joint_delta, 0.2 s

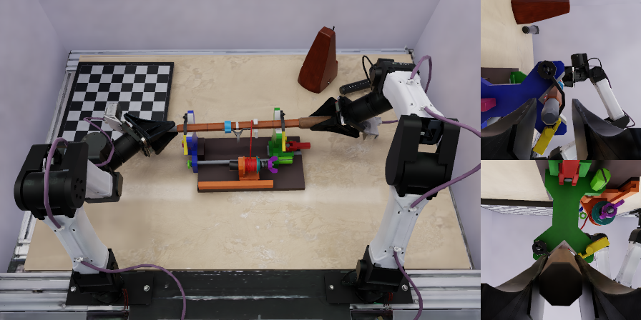R joints -6 116 94 -71 -43 80, 381 -199 139, 1 69 -73, -100 -3 -4, 28. L joints 2 107 27 80 48 -89, 369 171 140, 71 -71 1, -3 -2 100, 36. Camera -165 -13 957, 48 1 -88, 0 -100 -1

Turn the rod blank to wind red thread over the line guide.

R495506496470494504489 L504512498534494491501
